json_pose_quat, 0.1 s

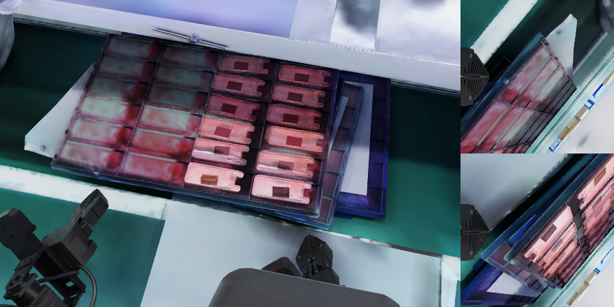R 414 -26 41, 85 16 -50, 45 -73 52, 0. L 403 365 76, 90 4 -44, 30 -78 55, 0. Camera -52 19 990, 55 12 -83, 22 -98 0
{"right": {"position": [0.414, -0.026, 0.041], "rotation": [0.116, 0.793, 0.352, 0.484], "gripper": 0.000}, "left": {"position": [0.403, 0.365, 0.076], "rotation": [0.161, 0.797, 0.291, 0.504], "gripper": 0.000}}

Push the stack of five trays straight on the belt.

{"right": {"position": [0.424, -0.026, 0.041], "rotation": [0.117, 0.793, 0.352, 0.484]}, "left": {"position": [0.403, 0.365, 0.075], "rotation": [0.160, 0.798, 0.291, 0.503]}}
